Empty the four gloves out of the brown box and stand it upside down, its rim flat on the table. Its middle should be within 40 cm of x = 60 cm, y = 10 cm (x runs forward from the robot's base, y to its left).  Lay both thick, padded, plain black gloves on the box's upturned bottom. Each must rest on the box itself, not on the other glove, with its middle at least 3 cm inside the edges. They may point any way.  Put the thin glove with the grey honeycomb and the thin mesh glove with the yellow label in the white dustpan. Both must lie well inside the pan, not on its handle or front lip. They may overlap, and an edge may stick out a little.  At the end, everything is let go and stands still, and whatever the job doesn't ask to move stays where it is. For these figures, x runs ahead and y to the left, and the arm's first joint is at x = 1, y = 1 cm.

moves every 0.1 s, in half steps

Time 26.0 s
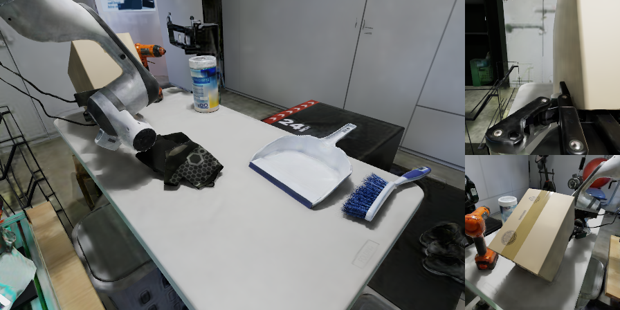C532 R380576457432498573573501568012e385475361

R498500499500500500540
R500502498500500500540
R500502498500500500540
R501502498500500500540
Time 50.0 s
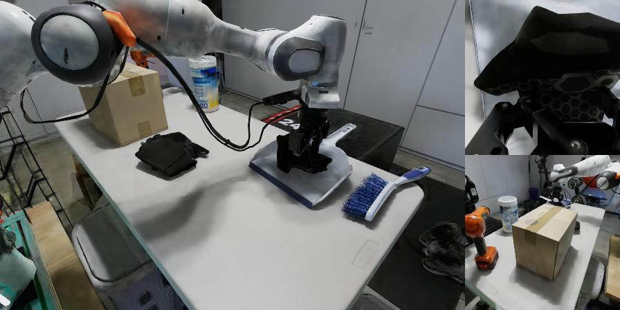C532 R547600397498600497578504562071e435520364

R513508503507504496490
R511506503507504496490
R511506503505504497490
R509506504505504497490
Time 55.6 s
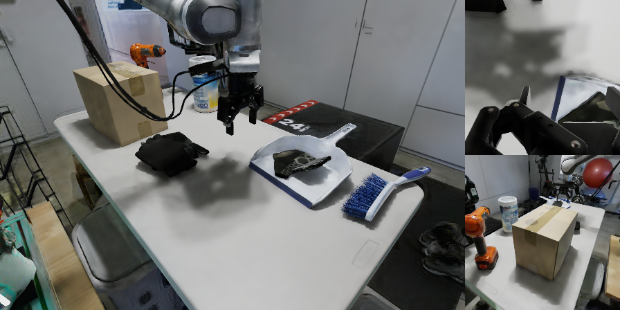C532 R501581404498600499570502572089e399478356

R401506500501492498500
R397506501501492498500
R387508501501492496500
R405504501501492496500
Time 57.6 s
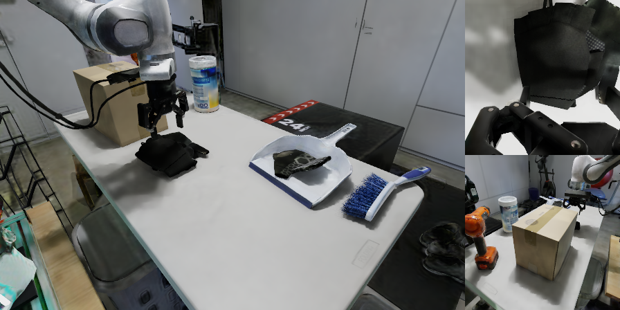C532 R451585409497600499561502579089e375467334

R468504496502498493500
R468504496500498494500
R472502497500498494500
R479500497
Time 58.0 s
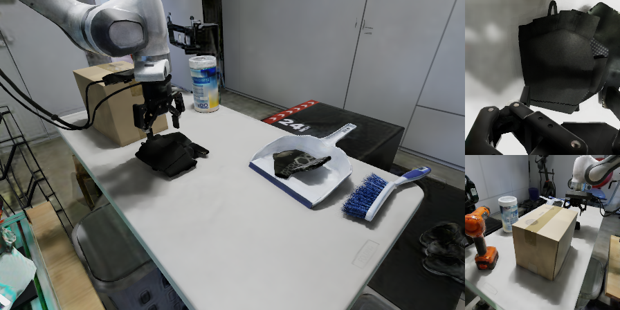C532 R448585409498600499561502579089e374467333

R484500496
R486500495
R488502495
R489502497
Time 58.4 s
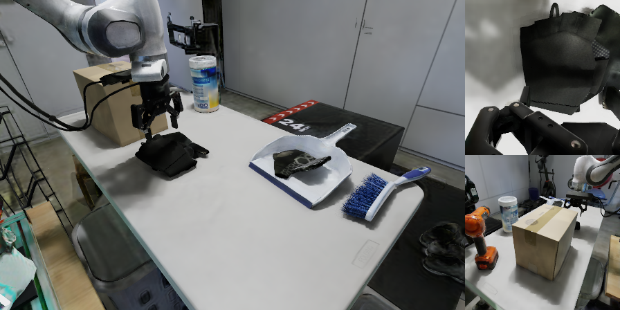C532 R447585409499600499561501579089e373467332

R491500498
R495500497
R500498498
hold
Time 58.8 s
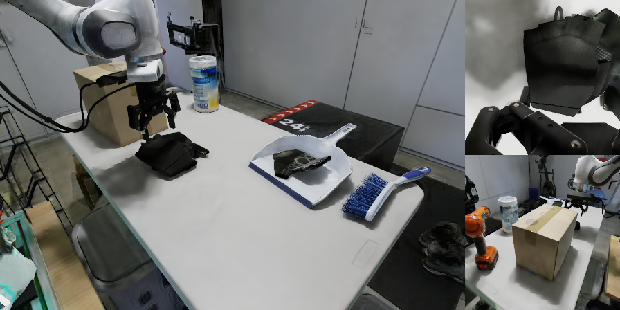C532 R445585408500600500560500580089e372466331

R504500501
R506502500
R506502500
R504502501
R504502501
R502502501
R502502501
R503502503
R503502503
R503502503
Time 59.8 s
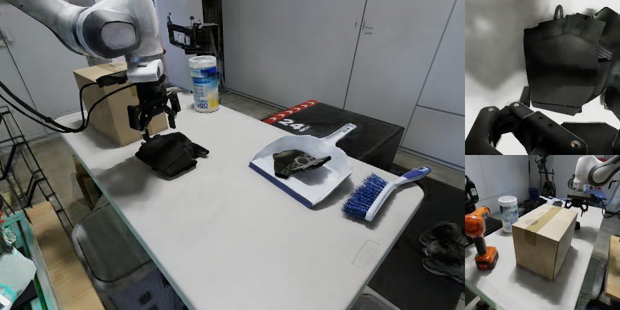C532 R446585408500600500561500580089e372466331

hold
hold
hold
hold
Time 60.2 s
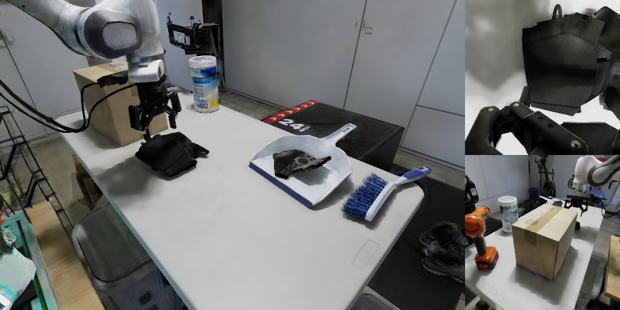C532 R446585408501600500561500580089e372466331

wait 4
R498506499
R496512499
R496516499500502502500
R494520501
R494524501502504501500
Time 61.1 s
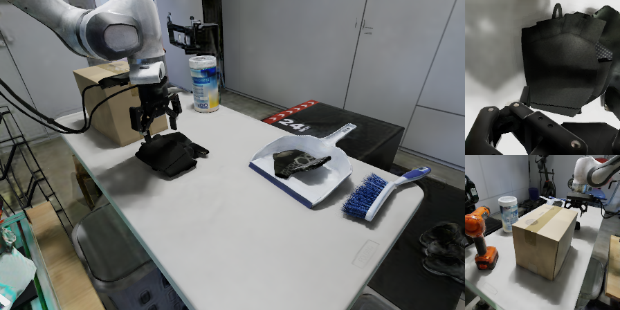C532 R446587408500600499561501580089e373467332

R492524502
R490526502502506501500
R488526501502508501500
R486526501502508501500
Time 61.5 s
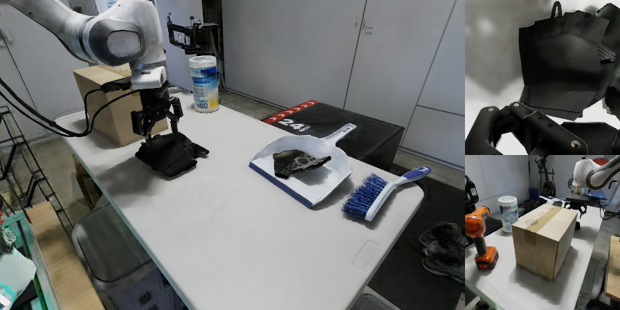C532 R447590409500600499561501579089e374467334

R486526501502508501500
R486524503502508501500
R486524503502508501500
R488524503504508501500
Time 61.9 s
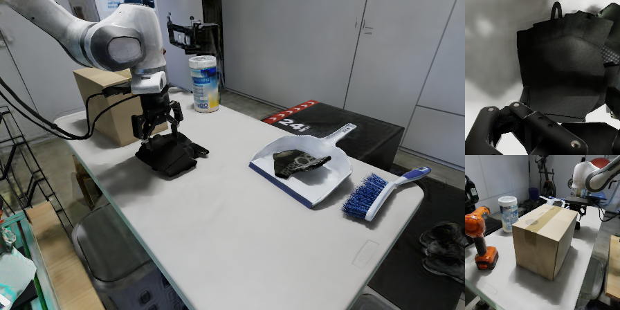C532 R446592409501600498563501578089e375467336

R488524501504506501500
R488526501504506501500
R485526500503504503500
R486526501503504503500
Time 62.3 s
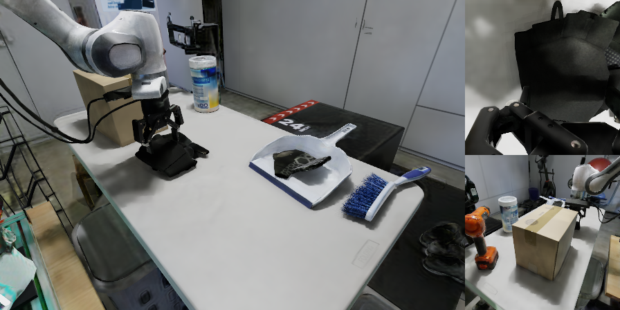C532 R446596409501600498563501578089e376467337

R488524501503504503500
R488518503504504501500
R488518503504504501500
R488520501504504501500
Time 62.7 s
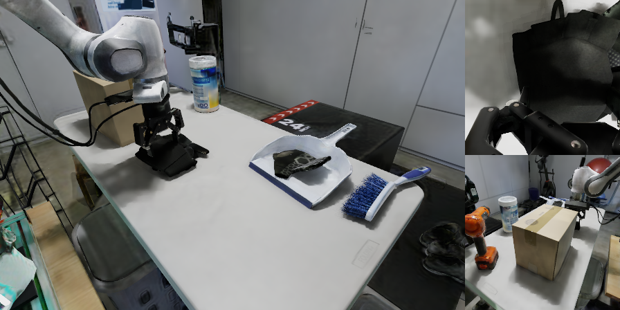C532 R446598409501600498563501578089e377468339

R488522501505504503500
R487524499503504503500
R487526499503504503500
R487528499
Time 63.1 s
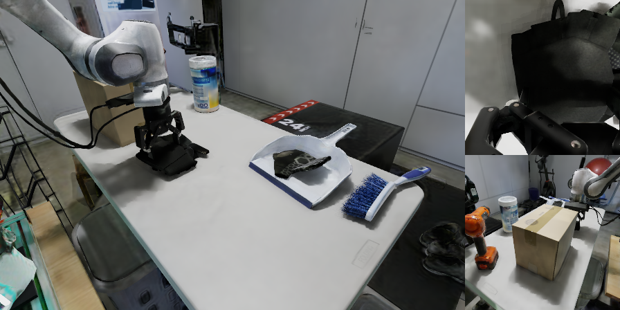C532 R446600409501600499563500577089e378468340

R487528499
R485530498
R485532498
R484534496
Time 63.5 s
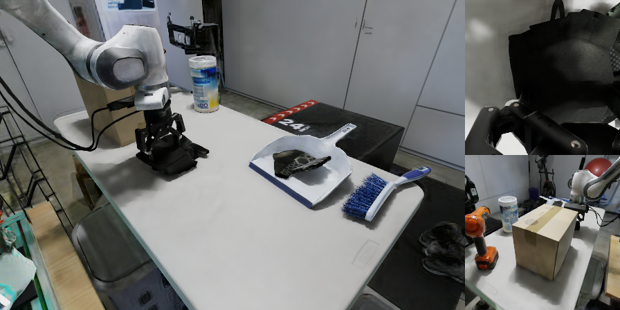C532 R446602410501600499564500577089e379468341

R500500500500500500500
R500500500
hold
R497502497
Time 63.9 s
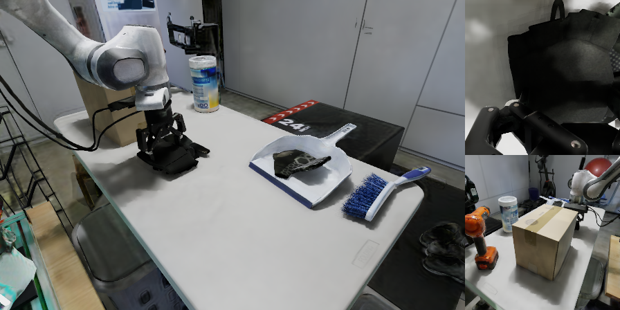C532 R447602410502600500564499577089e379468342

R495502495
R495502495
R485504491499502504460
R476504487500502506460
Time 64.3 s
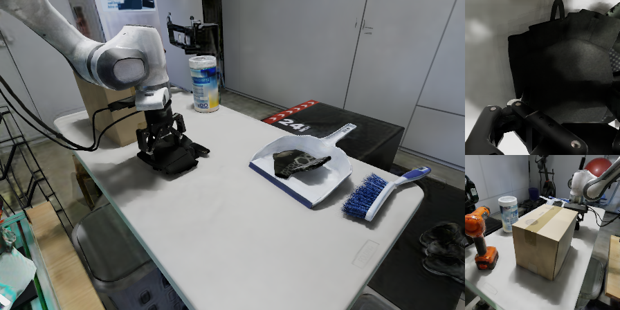C532 R447602410502600500564499577081e379468342

R476504487500502506460
R476506487500502506460
R476508485500502506460
R473512484498502507460
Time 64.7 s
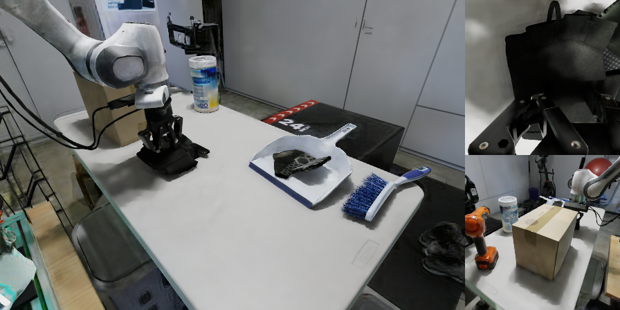C532 R447601411502600501564498577043e378468341

R473500484498502507460
R473486484498502507460
R473454484498502507460
R473424484498502507460
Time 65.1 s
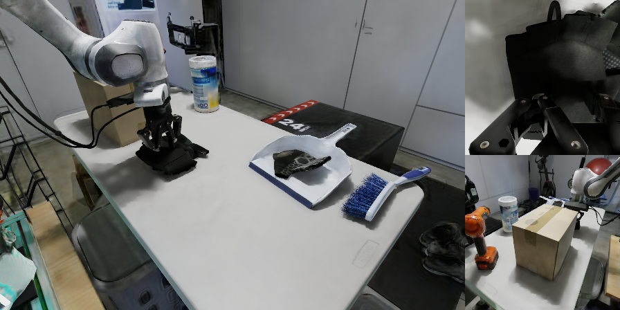C532 R446599410502600500564499577042e377468339

R478388487498502507490
R483358490
R487384491
R487422489
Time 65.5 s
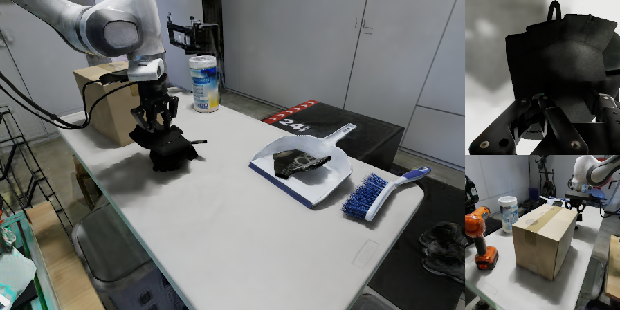C532 R446583411500600500564500577042e372467332

R486462487
R488488486
R489496488
R489496488
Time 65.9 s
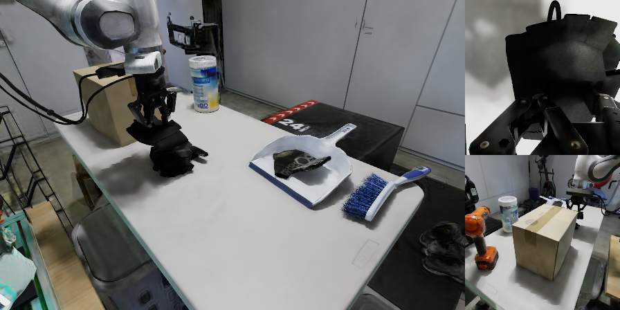C532 R445581410499600500564500577042e371466330

R492496492
R494494493
R497494497
R500494498
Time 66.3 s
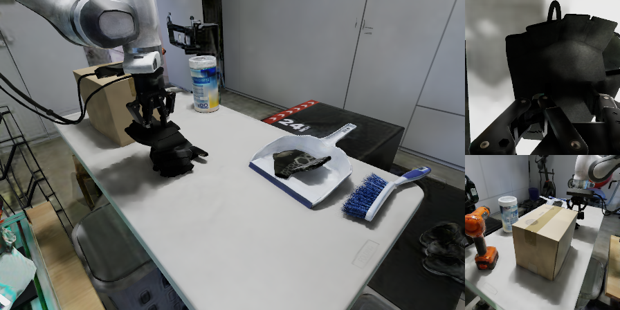C532 R444581409499600499565502576042e371466329

R500496498
hold
hold
hold
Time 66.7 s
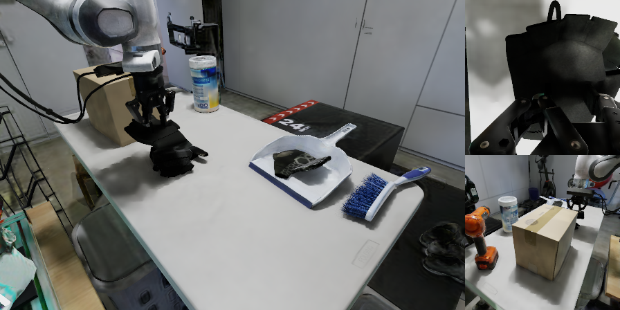C532 R444580409499600499565501576042e370466329

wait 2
R497468503500488500490
R496432507502478500490
R493388512502464500490
R492356518502454500490
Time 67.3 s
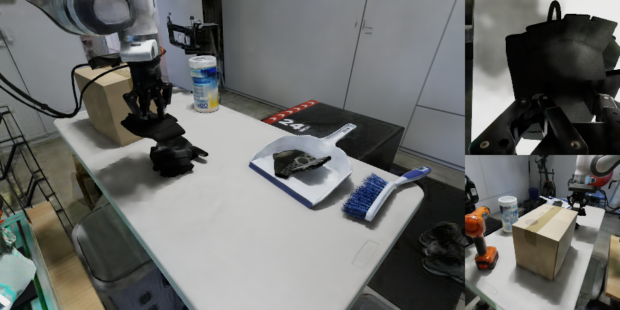C532 R444572409499600498558502581042e368466326

R486340526502448500490
R482338533502444501490
R468354553502444501490
R458368570500442502490
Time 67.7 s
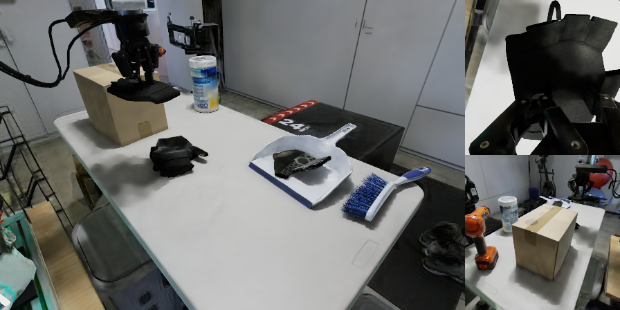C532 R440548412501600500537500593042e364467320

R449406585500448502490
R445436592499452504490
R445460594500456506490
R463480575500468506490
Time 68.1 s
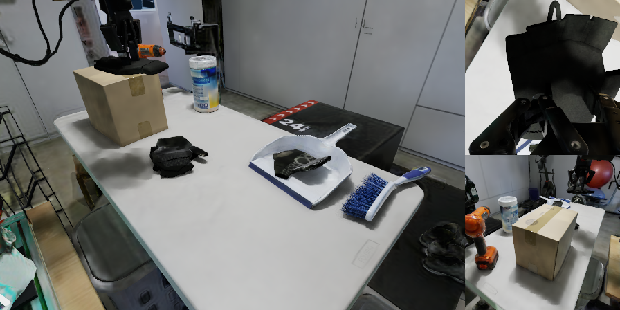C532 R432537422503600499517500599042e365467321

R462492580500470508490
R457498583500468508490
R445500594500464510490
R454500580500470510490
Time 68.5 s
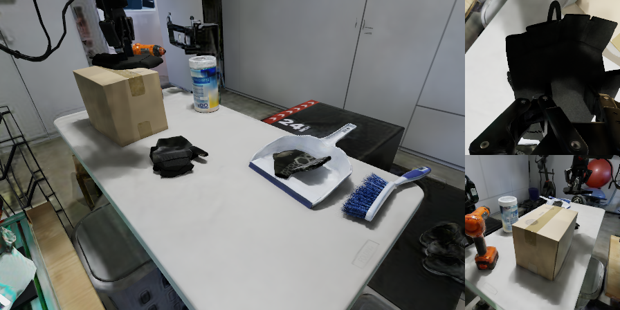C532 R426537430503600499505501600042e366466326

R451500584500470510490
R449500587500468510490
R442500597502464510490
R452500580502470508490
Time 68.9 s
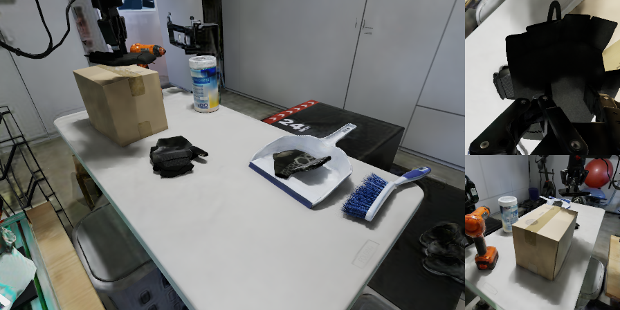C532 R419536440503600499492501600042e368466331

R449500585500468508490
R448500587500466508490
R442500597500464510490
R450502582500470510490
